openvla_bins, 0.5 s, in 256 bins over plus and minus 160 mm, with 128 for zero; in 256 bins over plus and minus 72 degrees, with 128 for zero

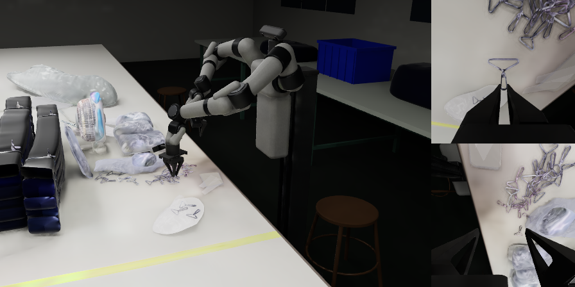R -115 -38 2083, 0 93 36, -95 11 -29, 89. L -168 122 1830, 2 94 35, 69 -27 67, 12. Camera 830, 0 -94 -34

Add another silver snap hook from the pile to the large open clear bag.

128 128 128 128 128 128 252 196 155 53 128 113 122 0
